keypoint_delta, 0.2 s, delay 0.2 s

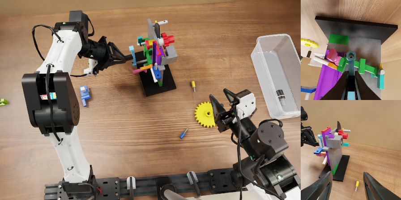R 193 650 272, -42 14 90, 90 0 43, 43. L -102 755 455, 72 69 12, -28 13 95, 10. Camera 891, -1 93 37, 100 1 0

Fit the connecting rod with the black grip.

R500500500496500498505500502 L503499500502498496500500505
